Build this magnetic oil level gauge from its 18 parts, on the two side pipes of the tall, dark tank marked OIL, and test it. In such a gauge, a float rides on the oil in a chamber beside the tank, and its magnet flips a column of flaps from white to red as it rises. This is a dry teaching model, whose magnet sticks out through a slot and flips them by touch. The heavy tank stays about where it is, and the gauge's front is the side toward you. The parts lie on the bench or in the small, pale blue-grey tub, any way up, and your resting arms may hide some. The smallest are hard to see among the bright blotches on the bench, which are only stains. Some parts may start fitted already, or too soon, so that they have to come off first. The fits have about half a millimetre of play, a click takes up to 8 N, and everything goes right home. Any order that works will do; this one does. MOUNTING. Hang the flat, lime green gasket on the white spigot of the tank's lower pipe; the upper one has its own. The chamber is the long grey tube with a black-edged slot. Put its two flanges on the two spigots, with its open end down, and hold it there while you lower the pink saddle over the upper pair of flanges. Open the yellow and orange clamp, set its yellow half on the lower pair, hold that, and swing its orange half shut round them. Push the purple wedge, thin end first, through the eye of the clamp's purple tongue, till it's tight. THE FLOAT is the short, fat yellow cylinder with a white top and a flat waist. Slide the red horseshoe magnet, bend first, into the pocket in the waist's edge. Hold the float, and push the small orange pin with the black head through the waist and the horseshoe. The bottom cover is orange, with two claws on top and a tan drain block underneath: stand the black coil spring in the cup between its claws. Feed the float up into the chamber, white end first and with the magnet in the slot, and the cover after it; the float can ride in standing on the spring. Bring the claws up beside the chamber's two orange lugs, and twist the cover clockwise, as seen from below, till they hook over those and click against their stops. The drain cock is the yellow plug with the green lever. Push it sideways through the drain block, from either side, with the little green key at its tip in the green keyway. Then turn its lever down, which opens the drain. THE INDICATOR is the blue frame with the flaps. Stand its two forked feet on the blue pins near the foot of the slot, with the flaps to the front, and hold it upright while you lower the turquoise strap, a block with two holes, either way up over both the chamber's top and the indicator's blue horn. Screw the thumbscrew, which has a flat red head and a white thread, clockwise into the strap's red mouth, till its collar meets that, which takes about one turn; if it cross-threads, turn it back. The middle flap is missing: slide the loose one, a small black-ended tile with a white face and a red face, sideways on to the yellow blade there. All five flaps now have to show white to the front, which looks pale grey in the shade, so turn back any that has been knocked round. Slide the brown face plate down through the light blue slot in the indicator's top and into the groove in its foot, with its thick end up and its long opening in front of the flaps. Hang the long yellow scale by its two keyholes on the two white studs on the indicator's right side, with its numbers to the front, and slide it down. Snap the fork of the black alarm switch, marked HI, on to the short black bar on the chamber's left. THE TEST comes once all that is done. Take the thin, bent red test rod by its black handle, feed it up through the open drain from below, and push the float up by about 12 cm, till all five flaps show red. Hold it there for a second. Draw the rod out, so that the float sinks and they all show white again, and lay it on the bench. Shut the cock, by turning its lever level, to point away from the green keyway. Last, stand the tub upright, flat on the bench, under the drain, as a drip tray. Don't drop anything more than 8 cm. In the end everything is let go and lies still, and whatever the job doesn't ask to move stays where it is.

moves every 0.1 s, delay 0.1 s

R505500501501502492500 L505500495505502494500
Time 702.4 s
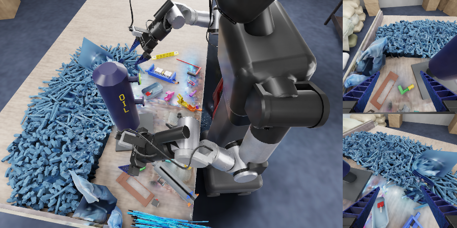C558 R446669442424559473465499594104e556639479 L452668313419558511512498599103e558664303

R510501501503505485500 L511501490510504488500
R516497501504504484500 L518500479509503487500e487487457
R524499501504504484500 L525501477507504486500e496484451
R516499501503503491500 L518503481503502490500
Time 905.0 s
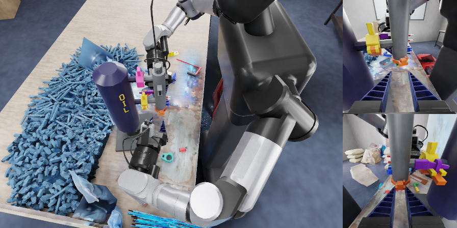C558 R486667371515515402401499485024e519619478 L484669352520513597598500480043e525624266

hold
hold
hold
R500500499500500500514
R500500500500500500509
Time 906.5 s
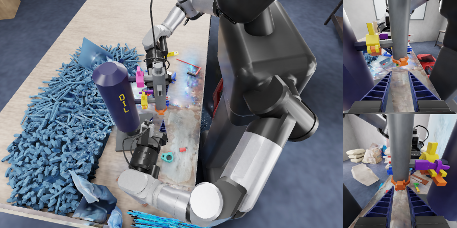C558 R486667372516515402401499483033e520619478 L483669352515515598599499485043e527623264

R495497521499504494524 L502503497494484493486
R497498513497508488524 L502503497495485493486
R501502507496509485514 L501505495494485492492
R502504504497509485500 L500506494494484493500
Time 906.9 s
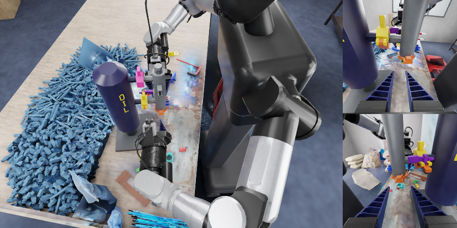C558 R485667379509510401401513492056e523618481 L482671350494524597599488509030e536617256

R503506501497509485500 L500507493494484493500
R504508499496509485500 L500509492494485492500
R506510497496509484500 L499509491495485492500
R507511495496509484500 L499511490495484493500
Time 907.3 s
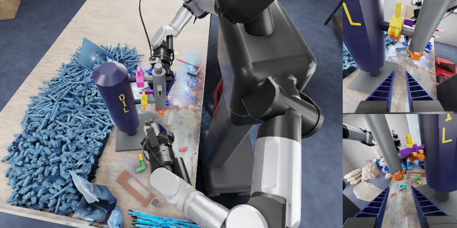C558 R486670379497505400406535505056e528621482 L480675346474534591592481534030e542611251

R508513493496509484500 L498512489494484493500
R509514491496509484500 L498512489494484492500
R510515490496509484500 L498513488494484492500
R510515489496510484500 L498514487494484493500
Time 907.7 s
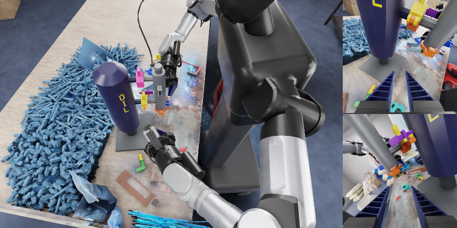C558 R488675377485502401416553514056e533626482 L478679341459544580581478554030e546607249

R510516488496510484500 L497515487494484493500
R510515488496509484500 L497515487495484492500
R509515488496509484500 L496514487495484493500
R509515488496509484500 L496515486494484493500
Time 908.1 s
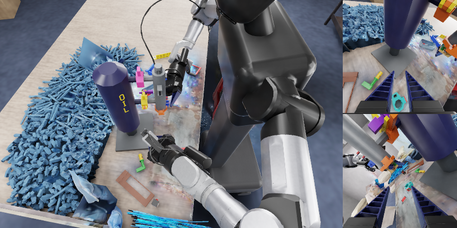C558 R492684372470503405436574522056e540633481 L475687333445556562561476576030e546606249

R509514488496509484500 L497515487494485493500
R508514488496510485500 L496514488495485493500
R507513488496510485500 L495515488495484493500
R508512489496509484500 L495515488494484493500
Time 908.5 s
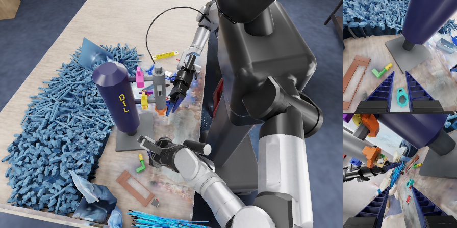C558 R496690367458507409458587526056e548640478 L473693327439567542539479590030e543608251

R506510490496509484500 L496514489494484493500
R505509491496510484500 L495514489494484494500e491521508
R504507492496510485500 L495514489495484494500e491524510
R504506493496510485500 L495514488494484494500
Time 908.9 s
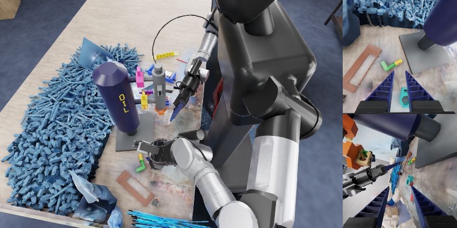C558 R498695364449514415484595526056e557645474 L471700322438576521515485598030e537615255

R502503496496510485500 L494513488494483494500
R500501497496510485500 L493512491494484494500
R499499499498506491500 L493511491494484494500
R499498499 L493510491494483494500
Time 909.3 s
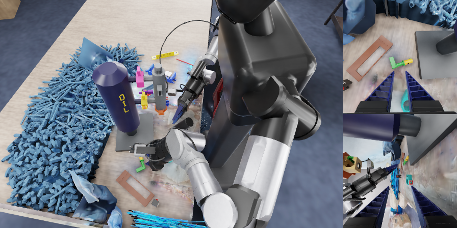C558 R499697363442522421505597523056e566647471 L469705317444583499490494599030e531623261

R498498500 L493510492494483494500
L494508494495484494500
L496504496497490497500
L495503498498495499500e497508508
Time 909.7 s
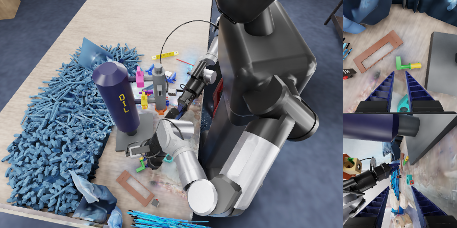C558 R499697363442522421505597523056e567647471 L468709315452586484472502596030e524629269

L497505497499497499500
L497506497499498499500
L498506497
L498505499499498499500
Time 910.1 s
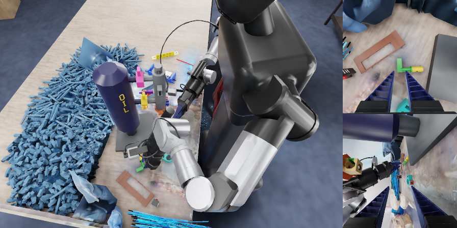C558 R499696363442521421505597523056e567647471 L466711314454586480467504594030e523631271

L498505498
L498503498
L500502498
L501501500
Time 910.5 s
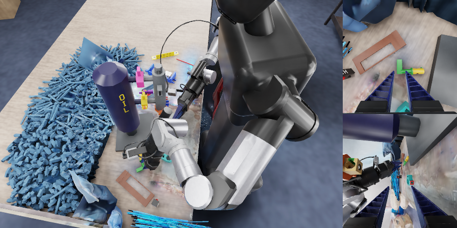C558 R499696363442521421505597523056e567647471 L465712314454587479466505594030e523632273

L501501500
L497506497497499500500
L494510495496499500500
L493510496496500499500
L495506497
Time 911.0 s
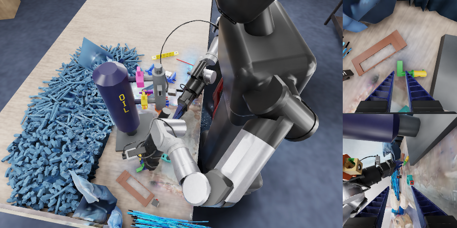C558 R499696363442521421505597523056e567647471 L464715313455586475465509593030e522633275

L497505498
L498506498
L497506498
L498506498
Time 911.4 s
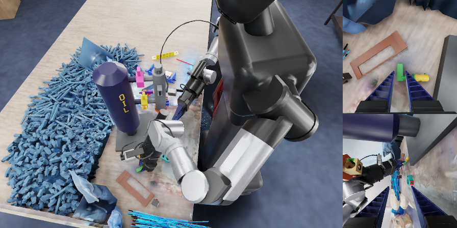C558 R499696363442521421505597523056e567647471 L462717312455586475465509593030e521634276

L498506497
L498506498
L499504498
L500502499499500500470
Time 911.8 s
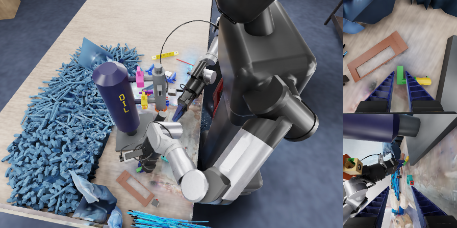C558 R499696363442521421505597523056e567647471 L461718311455586475465509593030e521634276

L500501499499500500470
L500501500500500500484
L501501500500500500485
L501501499500500500485
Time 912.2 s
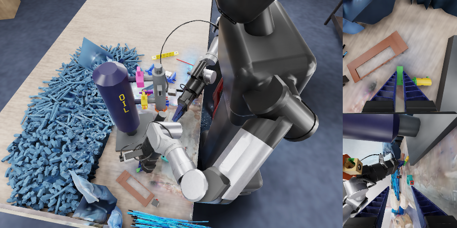C558 R499696363442521421505597523056e568647471 L461719311455586474465510593016e521634276

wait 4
R506495506501500507500 L501490500501499500490
R511490513503501514500 L501480500502498500490
R516486520504502514500 L498480503508495500490
R518482523503502513500 L499487505513491499490
R513486516502501509500 L500493503509493499490
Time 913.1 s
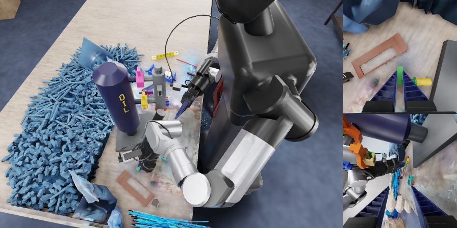C558 R503691369438513423488596526056e574644473 L462714311458588478461504592015e522632273

R508489509502501510500 L501493506510492499490
R505484507503501515500 L504491508515490498490
R497492499502501510500 L504489509516489498490
R489498489501501505500 L505489511516488498490
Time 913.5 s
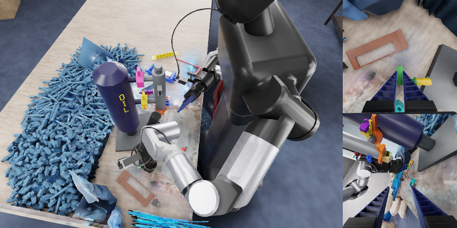C558 R506685372435505424472591530056e579641474 L464710314463593491447487584015e526630269

R491500491501501503500 L507489514516488498490e514503491
R497500498 L508489514516488498490e516505491
L510490517516488498490
L509489516516489498490
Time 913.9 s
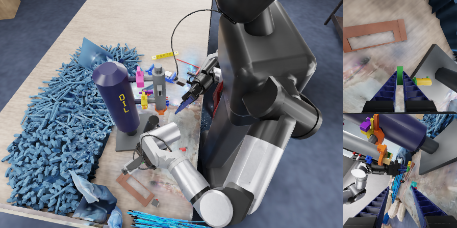C558 R504685370434503425470590531056e579643471 L468707320467594506433472569015e531631265

L511489519516489498490
L511489518516488498490
L513489521516489498490
L513489519515489498490
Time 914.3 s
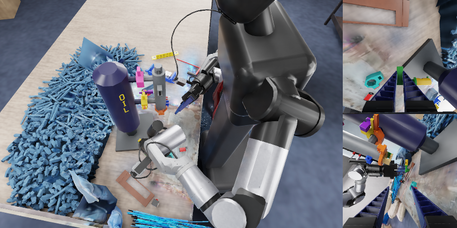C558 R504685370434503425470590531056e579643471 L472704327468592521424461552016e537631262

L514489522516489498490
L514489521516489498490
L515490522516489497490
L515490522516488497490e526514501
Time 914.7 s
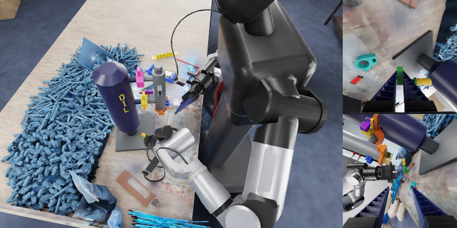C558 R504685370434504425470590531056e579643471 L478700335466587536416455529016e545634260

L515490523516488498490e528516503
L514490522516489498490
L514490521516489497490
L514490521516489497490
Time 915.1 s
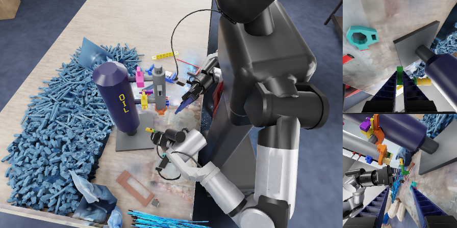C558 R504685370434504425470590531056e579643471 L484696344462578549411454504016e557639261

L514490521516489498490
L513491520516488498490
L513492519516488497490
L513492518516489497490
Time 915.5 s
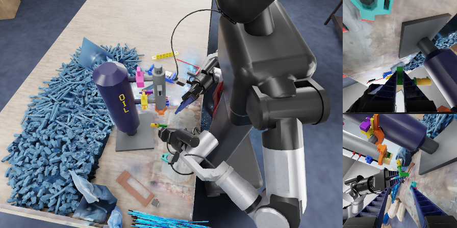C558 R504685370434504425470590531056e579643471 L490693354455566560411460477016e571644266

L512492517516489497490e538512521
L511493516516488497490e538510523
L509493514516488497490
L509495512514490497490
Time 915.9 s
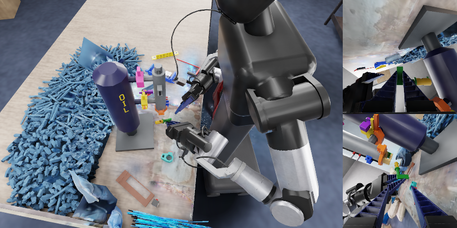C558 R504685370434504425470590531056e579643471 L495690361446553566416471454016e585647273

L506498508509493498490
L504498506509494498490
L503497506510493498490
L504500505508493498490e514500510
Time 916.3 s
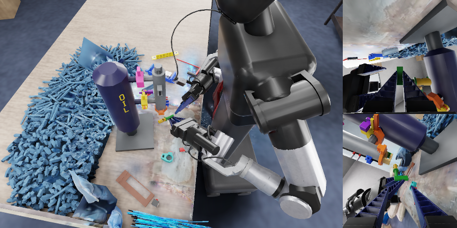C558 R504685370434504425470590531056e579643471 L497688364441546567420480444016e591648277

L503499504506496499490
L502499503507495499490
L502499503509493499490e510499507
L504500504510493498490
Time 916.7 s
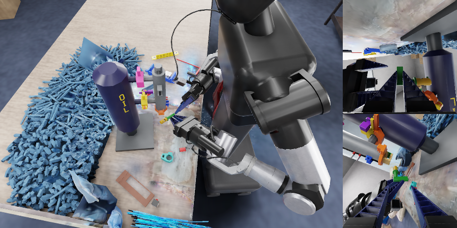C558 R504685370434504425470590531056e579643471 L498688365437539567425488435016e595647279

L502500503512491498490
L501499502514490498490
L502502502508495498490
L501502501
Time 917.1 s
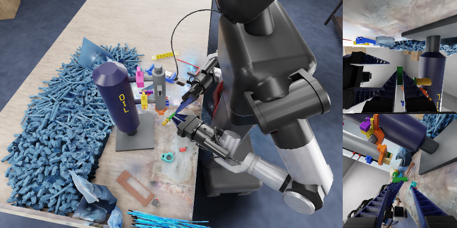C558 R504685370434504425470590531056e579643471 L498687366429530564433502426016e596646279

hold
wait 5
R496501496501500502500
R492502493501500503500
R490501492501500503500
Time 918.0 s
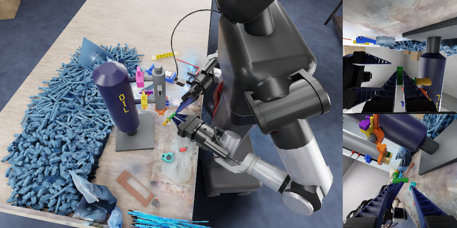C558 R502686368434503425468589532056e579644470 L499688367429529564433503426016e596647279

R494500495
R495499495
R495499495
R495499495
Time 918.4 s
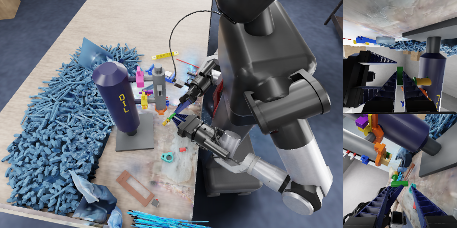C558 R500686366434503425467589532056e577646469 L499688367429529564433503425016e596647279

R495500495
R495500495
R495500495
R497500497
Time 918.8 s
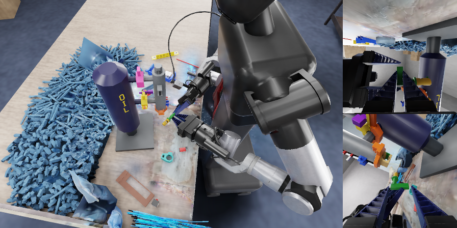C558 R499686365434503425467589532056e577647468 L499688367429529564433503425016e596647279

R498499498500500501460
R499500499500500501460
R499500499500500500460
R499500500500500500460
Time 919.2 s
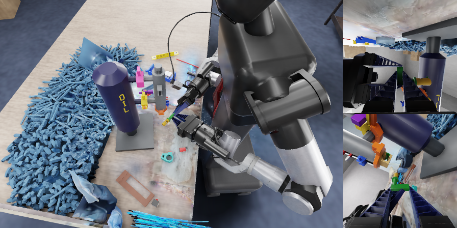C558 R498686364434502425466588532043e576648467 L498688366429529564433503425016e595647279

R499500500500500500460
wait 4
L501500501500500500514
L501500501500500500510
L500500501500500500507
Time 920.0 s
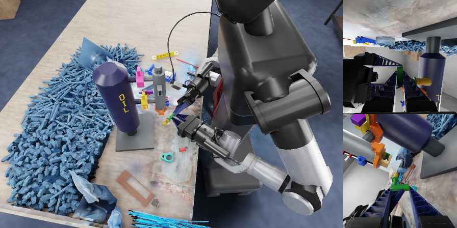C558 R498686364434502425466588533043e576648467 L499688367429529564433503425025e596647279

L499499500
hold
hold
hold
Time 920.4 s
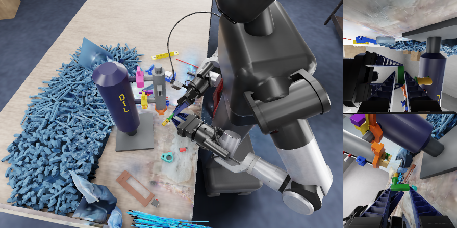C558 R498686364434502425466588533043e574648468 L498687367429529564434503425025e596645278

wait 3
R494502506501498503490 L508497492
R488504512502497506490 L517493484
R486504516504494510490 L517495486494504498540
R488502515505491513490 L511498490489508495540
R488499517506490514490 L503497486486509496531
